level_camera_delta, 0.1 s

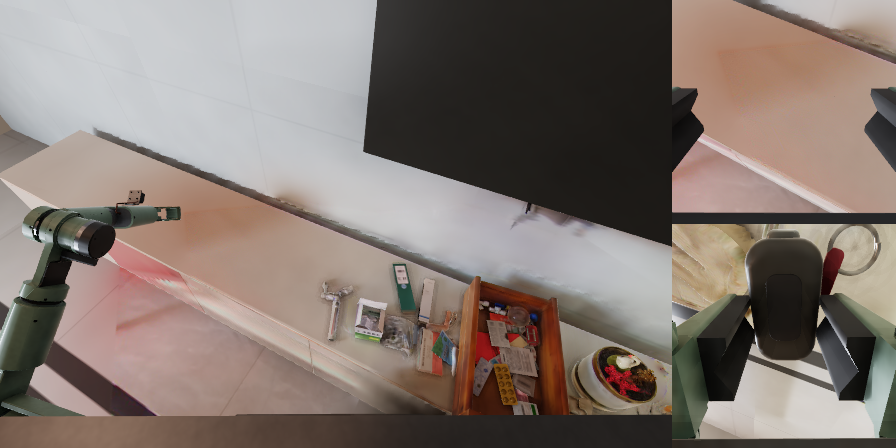R 809 923 43, -41 90 -17, 89 34 -32, 32. L -442 609 564, 2 69 72, 100 -2 0, 75. Base. Camera 1000, 1 75 66, 100 -1 0

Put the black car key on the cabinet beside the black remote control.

R500500498500500500490 L500500500 B500500500
